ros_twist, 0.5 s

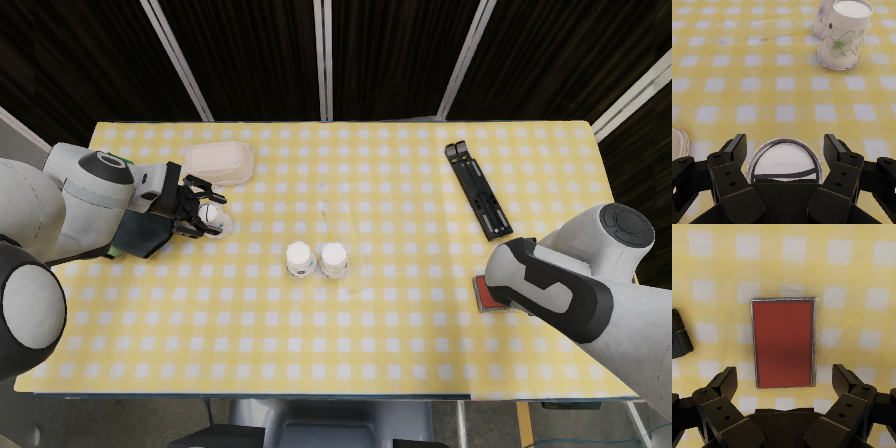R 430 -378 87, -1 0 -100, -99 -14 1, 85. L 548 285 66, 3 -71 -71, -100 -5 0, 68. Camera 224 -20 867, 37 4 -93, 7 -100 -1

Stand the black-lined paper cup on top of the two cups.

right_twist: {linear: {x: -0.002, y: -0.005, z: -0.071}, angular: {x: 0.00, y: 0.00, z: 0.00}}
right_gripper: {position: 0.085}
left_twist: {linear: {x: 0.001, y: 0.000, z: 0.000}, angular: {x: 0.00, y: 0.00, z: 0.00}}
left_gripper: {position: 0.051}
